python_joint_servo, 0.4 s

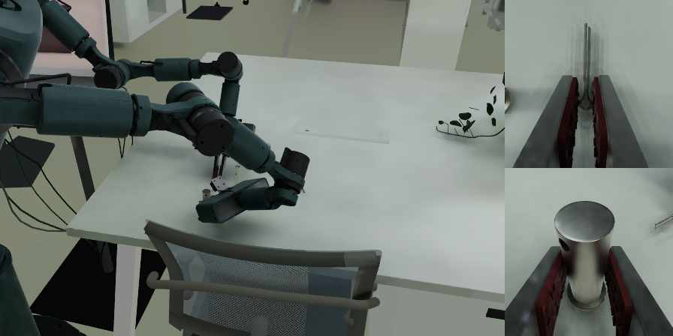R joints 12 97 90 30 -124 -78 43, 399 -56 37, -36 79 -50, 91 41 0, 19. L joints -160 -115 102 -48 -28 97 93, 455 63 23, -32 -52 -79, -85 53 0, 6. Camera 181 -1015 754, 27 80 -54, 95 -32 0
right.servo_j([0.206, 1.700, 1.568, 0.521, -2.170, -1.361, 0.747])
right.gripper.move(0.019)
left.servo_j([-2.786, -2.006, 1.779, -0.838, -0.481, 1.700, 1.628])
left.gripper.move(0.006)

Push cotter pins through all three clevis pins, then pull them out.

right.gripper.move(0.000)
left.servo_j([-2.792, -2.011, 1.777, -0.863, -0.484, 1.731, 1.609])
left.gripper.move(0.002)
